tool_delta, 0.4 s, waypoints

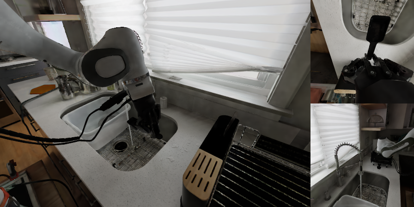R -8 348 365, 26 96 -13, 49 -1 87, 23. Camera 479, -1 52 85, 100 2 0

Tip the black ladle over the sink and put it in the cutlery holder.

R505485493502498502477
